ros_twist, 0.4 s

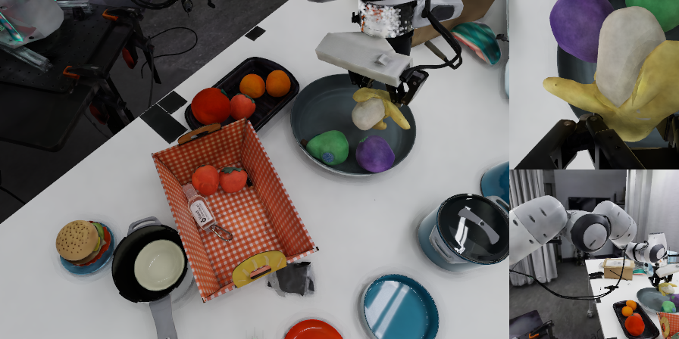R 823 -114 88, 24 -8 -97, -83 50 -25, 51. Camera 692 -549 577, -12 45 -89, 97 23 -2

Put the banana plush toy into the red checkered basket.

twist: {linear: {x: -0.108, y: -0.161, z: 0.193}, angular: {x: 0.06, y: 0.12, z: -0.18}}
gripper: {position: 0.011}
